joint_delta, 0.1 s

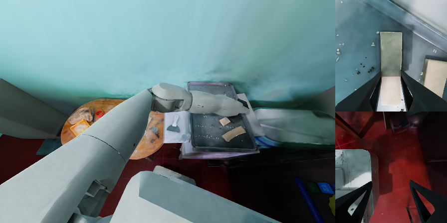R joints 29 -9 -8 47 -2 1 12, 43 -382 -237, 35 0 -94, 0 -100 0, 89. L joints 70 2 -98 -64 106 48 -32, 617 -238 265, 24 -23 -94, -69 -72 0, 41. Torso joints -149. Base. Head 18 58. Camera 141 73 925, 50 18 -85, 33 -94 -1

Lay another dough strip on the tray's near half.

R500500500500500500500499 L500500500500500500500534 B500500500
